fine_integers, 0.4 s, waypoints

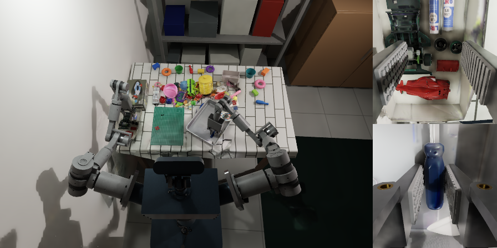R 423 -191 18, -1 0 -100, -54 -84 0, 20. L 530 375 104, 1 1 -100, -10 -99 -1, 49. Camera -200 -37 1321, 47 2 -88, 0 -100 -2
42323,-19058,1775,30118,-8828,-74,1997,53017,37523,10364,-31273,1584,-117,4886

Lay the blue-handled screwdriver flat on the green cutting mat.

42323,-19058,1775,30118,-8828,-74,571,53012,37540,10354,-31261,1587,-109,5028
